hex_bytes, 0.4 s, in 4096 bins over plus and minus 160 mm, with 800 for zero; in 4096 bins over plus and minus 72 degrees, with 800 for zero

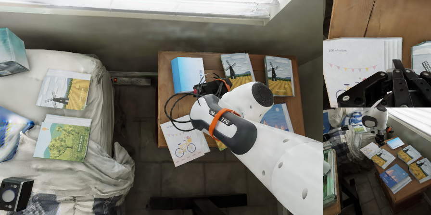R 225 837 94, -21 98 -7, 93 22 31, 0. Camera 876, 8 98 16, 100 -8 0

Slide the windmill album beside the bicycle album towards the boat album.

804807819800800800FFF
